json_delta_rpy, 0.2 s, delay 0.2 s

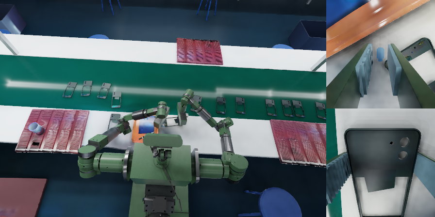R 419 -128 14, 0 0 -100, -99 -17 0, 74. L 368 14 36, 0 0 -100, 89 -45 0, 18. Camera -193 2 1247, 50 1 -87, 5 -100 2

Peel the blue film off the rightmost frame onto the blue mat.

{"right": {"grip": 0.68}, "left": {"position": {"x": -0.1, "y": -1.6, "z": -0.2}, "grip": 0.22}}
